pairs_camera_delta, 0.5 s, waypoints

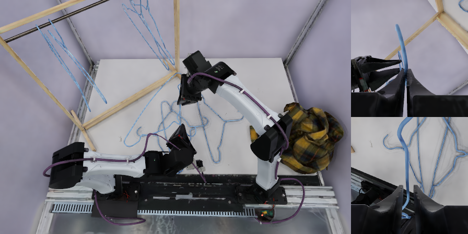R 24 -63 855, -42 14 90, 91 11 41, 17. L 29 44 839, 40 -57 72, -64 38 66, 4. Camera 962, -3 -49 -87

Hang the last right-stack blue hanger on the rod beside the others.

R: position x=+17 y=-4 z=-28 rotation rx=+0.0 ry=+0.4 rz=+0.0 grip=+1 | L: position x=-1 y=-1 z=-2 rotation rx=+0.1 ry=+0.4 rz=-0.2 grip=-4
